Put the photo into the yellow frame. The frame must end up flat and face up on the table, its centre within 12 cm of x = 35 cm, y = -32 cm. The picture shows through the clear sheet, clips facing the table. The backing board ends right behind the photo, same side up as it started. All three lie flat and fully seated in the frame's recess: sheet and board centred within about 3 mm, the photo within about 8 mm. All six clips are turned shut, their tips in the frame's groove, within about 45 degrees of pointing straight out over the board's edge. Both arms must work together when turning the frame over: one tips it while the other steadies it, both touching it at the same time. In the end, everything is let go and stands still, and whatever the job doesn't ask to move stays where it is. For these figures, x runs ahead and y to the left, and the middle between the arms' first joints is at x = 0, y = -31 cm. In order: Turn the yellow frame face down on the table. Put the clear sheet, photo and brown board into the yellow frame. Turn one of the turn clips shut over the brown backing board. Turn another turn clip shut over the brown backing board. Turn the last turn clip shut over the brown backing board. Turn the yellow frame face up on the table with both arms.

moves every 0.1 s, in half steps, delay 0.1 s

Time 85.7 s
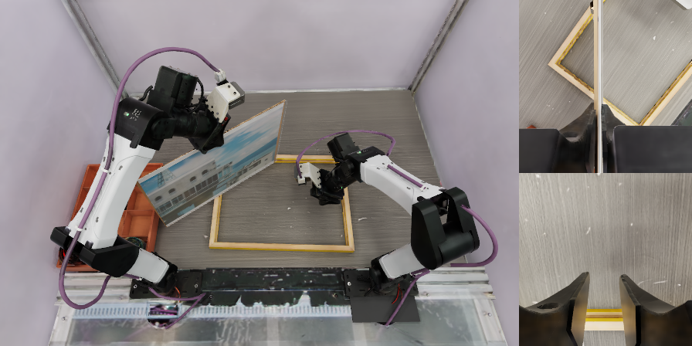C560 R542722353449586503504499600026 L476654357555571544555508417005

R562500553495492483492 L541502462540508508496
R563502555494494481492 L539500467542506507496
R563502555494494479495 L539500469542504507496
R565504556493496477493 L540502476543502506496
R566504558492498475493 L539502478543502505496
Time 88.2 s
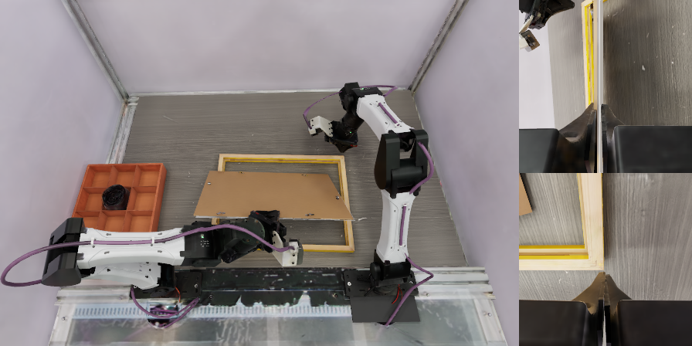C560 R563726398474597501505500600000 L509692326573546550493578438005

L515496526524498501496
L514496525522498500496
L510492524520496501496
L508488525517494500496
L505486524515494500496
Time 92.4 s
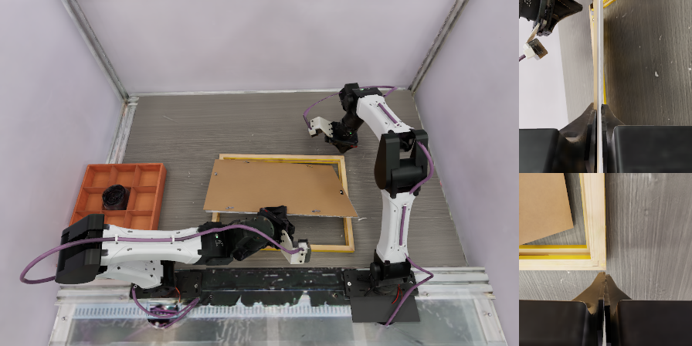C560 R564727397474597501505501600000 L514696331573543554490583446005

L533482517503502490496
L527482515503502492496
L526482516504502494496
L524482518504502494496
L521484515504502494496
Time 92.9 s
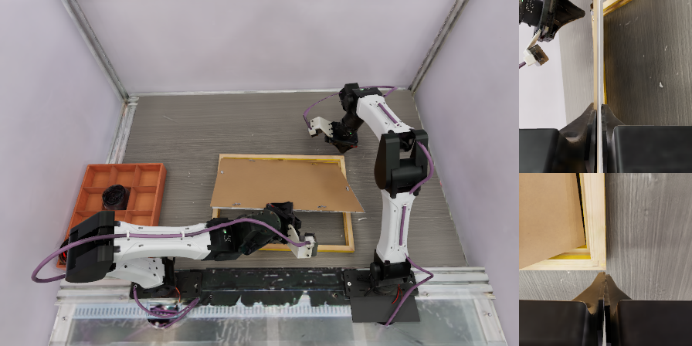C560 R564727397474597501505501600000 L518696333573543553492583445005

L519484514506504493496
L518484512506504493496
L517484510506504493496
L516484507504504494496
L513484506504504494496
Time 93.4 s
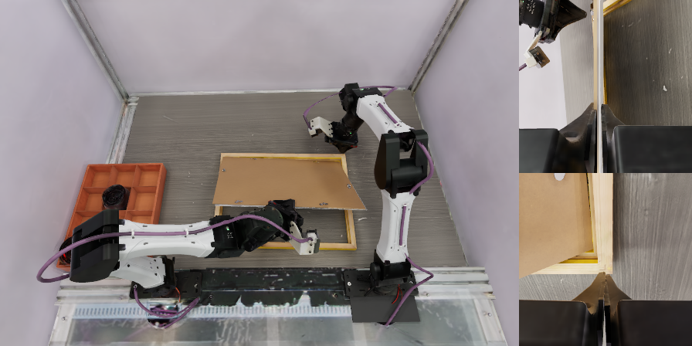C560 R564727397474597501505501600000 L519696335573543553492583445005

L513482506504504494496
L512482504504504494496
L512482504504502494496
L512484502504502494496
L509484501504502494496
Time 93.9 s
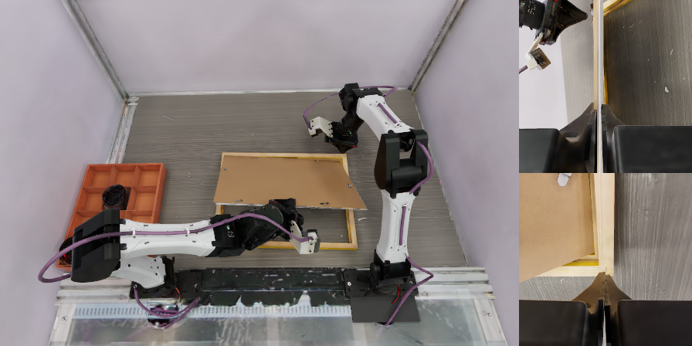C560 R564727397474597501505501600000 L520695336574542553491583445005

L506488500
L502492499
hold
hold
hold
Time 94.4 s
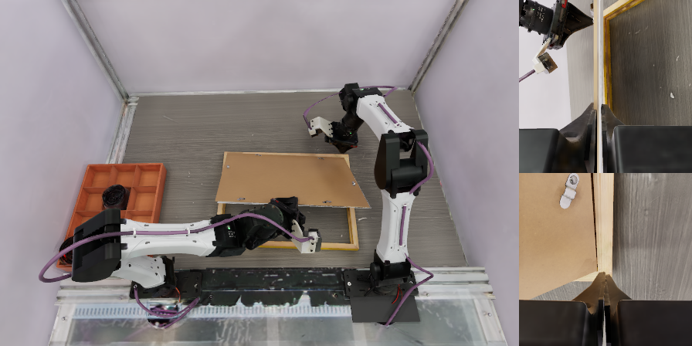C560 R564727397474597501505501600000 L521694336575540553493584447005

hold
L500502500
L500502500499500503496
L504504500497500503496
L507504502496500506496
L507510502494500507496
L505522502492500512496
L496536500493500514496
L489546500493498514496
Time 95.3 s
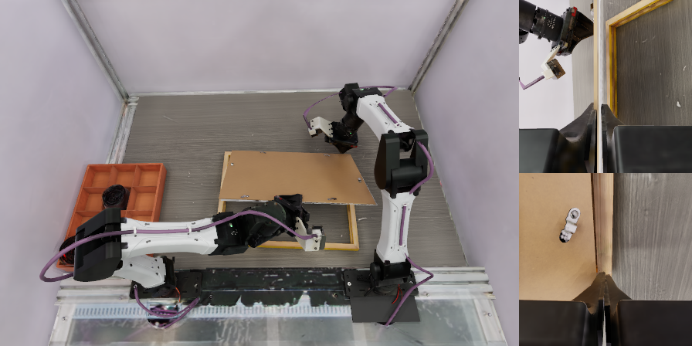C560 R564727397474597501505501600000 L524690336577537552495585447005

L485548500494498511496
L483548500493498509496
L483552500494498507496
L481556501494498507496
L478560500496498506496
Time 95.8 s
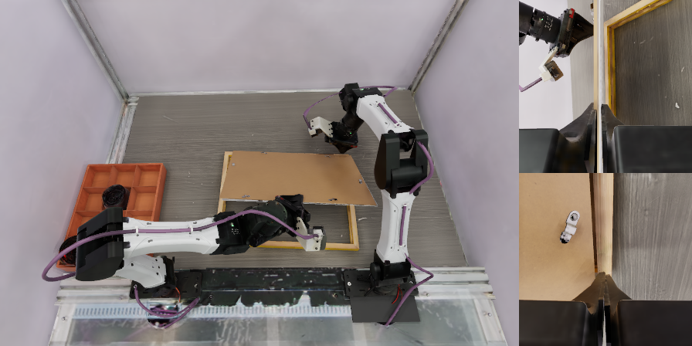C560 R564727397474597501505501600000 L525691336577538551495584447005

L478562498496498506496
L478560498496498506496
L478556498497498503496
L478552500
L478550500499498503496
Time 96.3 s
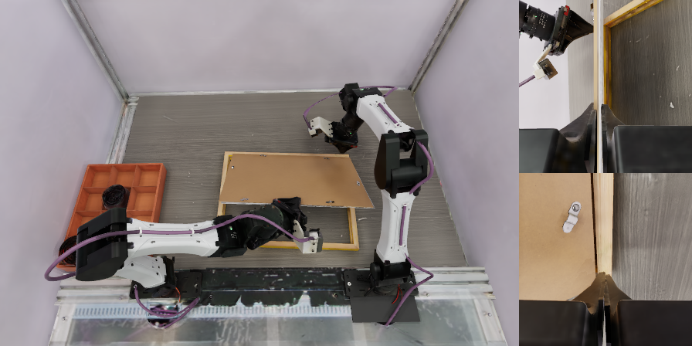C560 R564727397474597501505501600000 L523695336578536552496585447005

L479548502
L480546504502498506496
L480544504500498506496
L481542506501498508496
L481542506499498509496
